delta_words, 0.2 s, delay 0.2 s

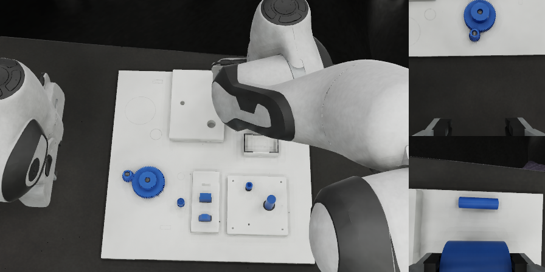R 116 964 486, 0 100 1, 100 0 1, 58. L -260 904 333, 0 100 0, -3 0 -100, 48. Camera 1021, 0 92 38, 100 0 0

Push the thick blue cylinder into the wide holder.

R left 10 up 34 near 81 cw 2 tipright 7 close 11 L right 0 open 2
